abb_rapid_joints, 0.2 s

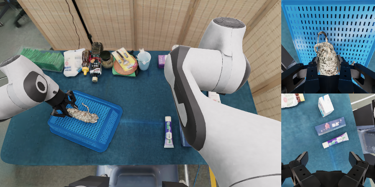R joints -63 -16 65 -127 14 106 55, 446 -206 273, -22 -1 -97, -94 27 21, 85. L joints -15 3 31 -140 -16 124 -92, 402 322 140, -22 -27 -94, 94 -30 -14, 33. Camera 226 -19 850, 38 2 -93, 6 -100 0
T_ROB_R: MoveAbsJ [-63.0,-15.9,65.1,-126.9,13.8,106.4,54.6], vmax, fine, tool0;
T_ROB_R: g_MoveTo 84.9;
T_ROB_L: MoveAbsJ [-15.2,2.9,31.0,-139.6,-15.7,123.9,-92.3], vmax, fine, tool0;
T_ROB_L: g_MoveTo 33.3;

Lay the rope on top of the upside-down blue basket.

T_ROB_R: g_MoveTo 85.0;
T_ROB_L: MoveAbsJ [-15.2,2.6,31.0,-139.7,-15.5,123.8,-92.6], vmax, fine, tool0;
T_ROB_L: g_MoveTo 58.3;
